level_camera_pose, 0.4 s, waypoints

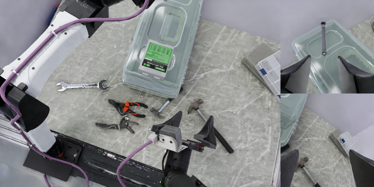R 158 517 44, 27 1 96, 74 -64 -21, 89. L 47 448 421, 80 19 57, 58 -1 -81, 48. Camera 763, 1 98 21, 100 -1 0
R539629261527501596574436479089 L512612355580519557558499419048

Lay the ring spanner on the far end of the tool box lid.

L512612355580519556558499418048
